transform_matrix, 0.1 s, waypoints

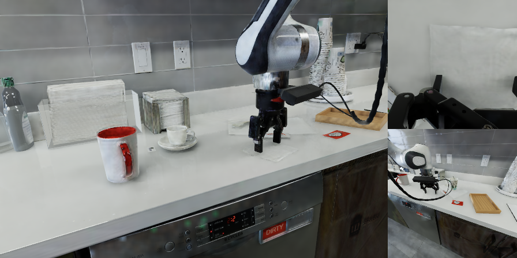R 602 -66 -1, 0 0 -100, -32 95 0, 88. Camera 49 390 283, 88 -37 -30, -40 -91 -5
matrix: -0.946 -0.324 0.001 0.602 -0.324 0.946 0.004 -0.066 -0.003 0.003 -1.000 -0.001; gripper: 0.088

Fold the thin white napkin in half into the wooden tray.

matrix: -0.946 -0.324 0.003 0.597 -0.324 0.946 0.005 -0.065 -0.004 0.004 -1.000 -0.011
